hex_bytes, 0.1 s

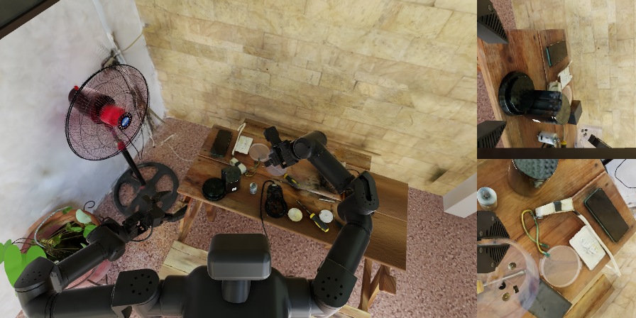R 151 1076 692, -22 91 36, 86 0 51, 6. L -247 1105 521, 58 42 70, 77 0 -64, 99. Camera 1244, 1 83 55, 100 -1 0

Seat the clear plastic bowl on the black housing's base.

8297807E58107F47E2FFF800800800800800800178
